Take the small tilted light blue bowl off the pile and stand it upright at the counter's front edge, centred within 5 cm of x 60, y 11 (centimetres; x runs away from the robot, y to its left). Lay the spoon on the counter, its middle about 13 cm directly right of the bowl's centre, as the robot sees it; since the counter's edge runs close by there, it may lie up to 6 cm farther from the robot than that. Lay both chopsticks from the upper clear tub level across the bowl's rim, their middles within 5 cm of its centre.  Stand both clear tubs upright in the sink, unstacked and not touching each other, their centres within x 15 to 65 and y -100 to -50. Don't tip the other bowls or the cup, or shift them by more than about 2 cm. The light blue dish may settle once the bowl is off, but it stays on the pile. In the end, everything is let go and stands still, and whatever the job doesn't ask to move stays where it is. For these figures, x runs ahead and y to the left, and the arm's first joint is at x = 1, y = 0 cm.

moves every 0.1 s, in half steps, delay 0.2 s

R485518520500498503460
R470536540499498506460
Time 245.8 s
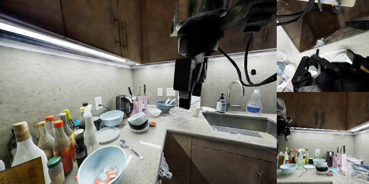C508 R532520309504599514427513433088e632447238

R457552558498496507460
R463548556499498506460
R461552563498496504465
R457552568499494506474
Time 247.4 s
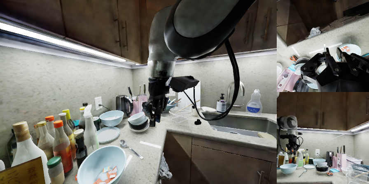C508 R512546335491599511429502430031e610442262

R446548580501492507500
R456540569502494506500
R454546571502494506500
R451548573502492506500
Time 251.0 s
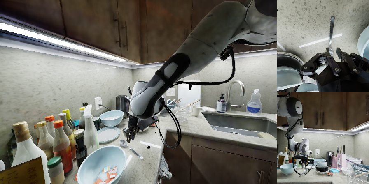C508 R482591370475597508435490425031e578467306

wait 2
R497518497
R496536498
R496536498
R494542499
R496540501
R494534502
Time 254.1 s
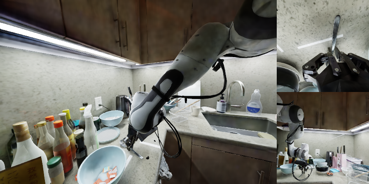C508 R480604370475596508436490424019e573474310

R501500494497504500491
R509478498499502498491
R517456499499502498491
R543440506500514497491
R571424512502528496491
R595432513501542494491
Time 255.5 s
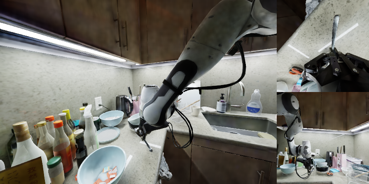C508 R503596380488597520408496461008e576465302

R582486534500534497491
R585490544500534497491
R581494543499530496491
R566498534499524496491
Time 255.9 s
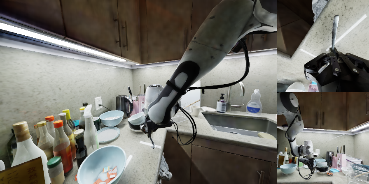C508 R511596386492597523403498475008e577464301

R550510524497518497491
R538520518496514498491
R530522515496510498491
R520524515497508500491
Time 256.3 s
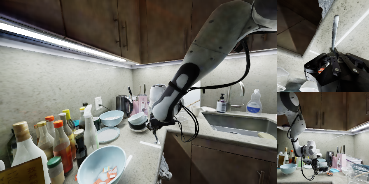C508 R522597394497597525401500488008e577464303

R513522513497506500491
R506518511
R502512509
R502510509
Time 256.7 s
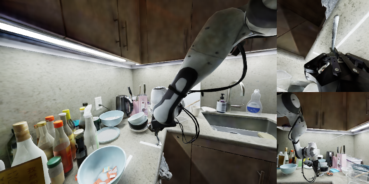C508 R524600395499597525400501490008e577466304

R503510510
R503508507
R503508507
R502508506
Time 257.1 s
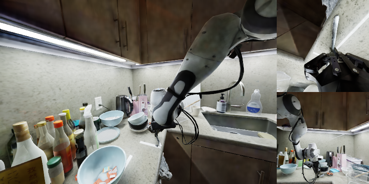C508 R525603396499597525400502490008e576468306

R502504506
R503504503
R503504500
R503504500
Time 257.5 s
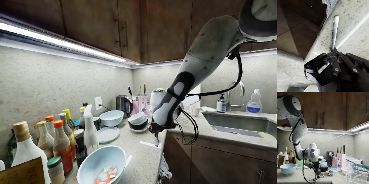C508 R525604397499597525400502491008e575469306

R503504500
R503504500
R502504499
R502504496
R501504494
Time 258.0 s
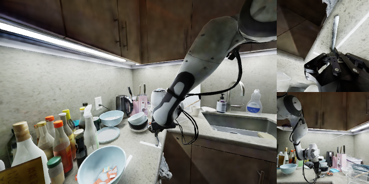C508 R525604398499597525400501491008e576469307

R501504494
R501504494
R499502496500500500525
R500500497500500500525
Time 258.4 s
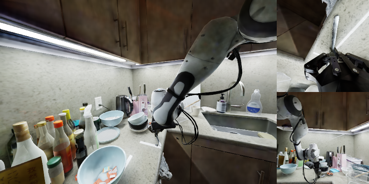C508 R525604398498597525400500492008e576469307

R500500497500500500525
R499496498500500500516
R499472498500500500507
R499446498
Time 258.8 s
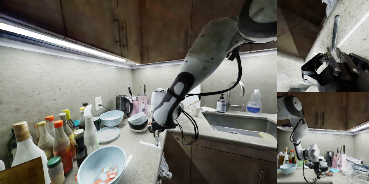C508 R525604398498597524400500492029e576469307

R494406502500502500500
R490366503502506499500
R483340508500514497500
R478328510502522496500
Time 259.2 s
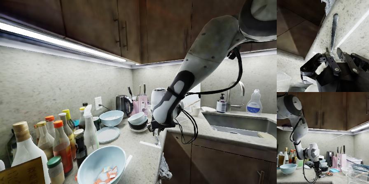C508 R525603398498597525400500493033e576468307

R473330517503530495500
R468340524505532493500
R456356538505534491500
R449370552507534489500
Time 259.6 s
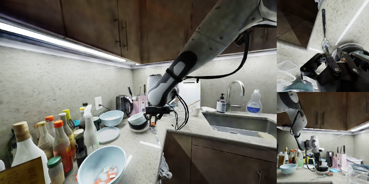C508 R519580401499597525400498504033e580462301

R452400555507528489500
R459432554507520489500
R471458550507514489500
R480474542507510489500
